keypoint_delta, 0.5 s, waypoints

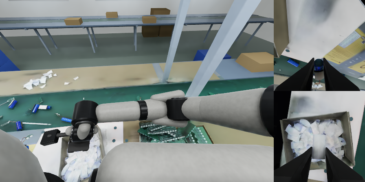R -246 471 136, -42 90 -11, -24 0 97, 28. L -445 494 82, -17 97 19, -77 0 -64, 19. Base. Camera 612, 0 72 70, 100 0 0

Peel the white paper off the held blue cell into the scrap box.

R489560498509503503508504494 L499586498519502508490501484 B500500499
